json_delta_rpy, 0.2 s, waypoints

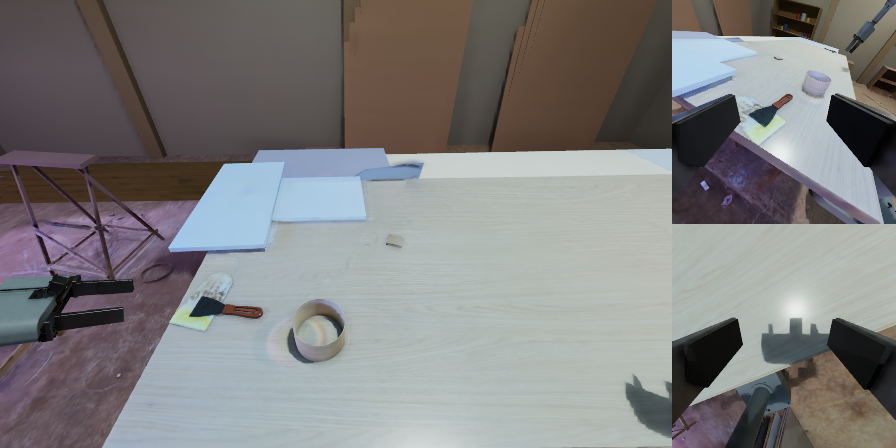R 524 -629 139, 25 0 -97, -44 -89 -11, 88. L 637 430 143, 37 -87 -33, -87 -45 21, 88. Base. Camera 302 -2 578, 80 1 -61, 0 -100 -2

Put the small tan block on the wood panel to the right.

{"right": {"position": {"x": 0.4, "y": -1.2, "z": 0.0}, "rotation": {"roll": -0.3, "pitch": 0.7, "yaw": 0.0}}, "left": {"position": {"x": -0.1, "y": 0.1, "z": 0.0}}}
